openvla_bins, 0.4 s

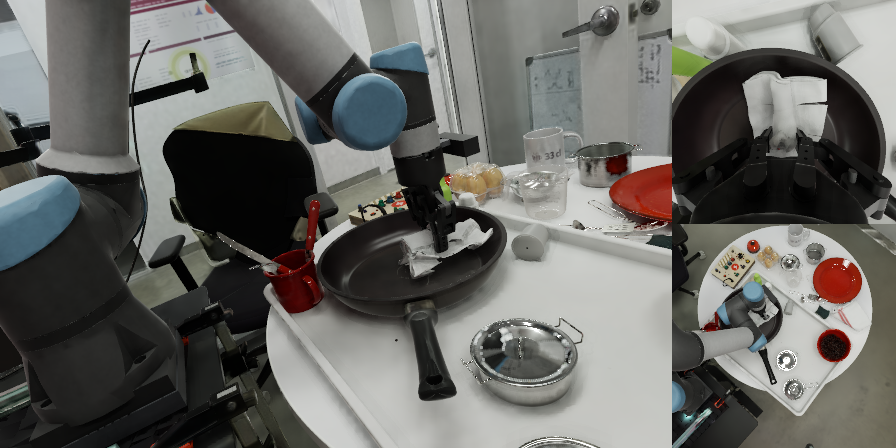R 166 25 642, 28 89 35, 27 28 -92, 28. Camera 350, -28 -90 -35

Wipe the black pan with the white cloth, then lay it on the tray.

122 133 118 128 128 128 0
